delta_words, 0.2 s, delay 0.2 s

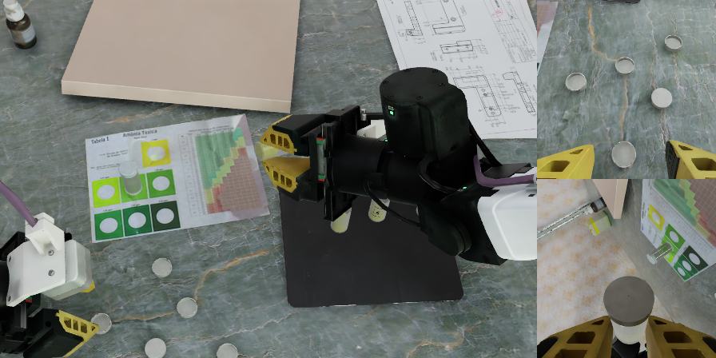R 9 575 414, -83 37 42, 8 82 -56, 19. L -181 648 271, 73 67 13, 19 -1 -98, 44. Camera 711, 1 83 55, 100 -1 0

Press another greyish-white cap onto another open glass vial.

R up 1 away 1 tipaway 37 ccw 16 tipright 19 close 19 L left 4 down 4 away 2 tipaway 1 tipleft 2 close 1
